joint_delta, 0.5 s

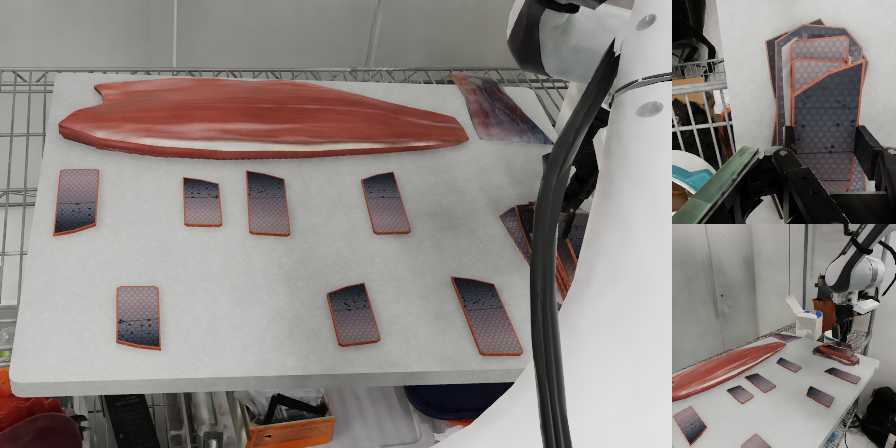R joints -15 46 -11 -93 9 136 -28, 618 -286 98, -4 -1 -100, 4 100 -1, 47. Camera -126 180 744, 74 -18 -64, -13 -98 13

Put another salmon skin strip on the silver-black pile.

R488520514495518542480460
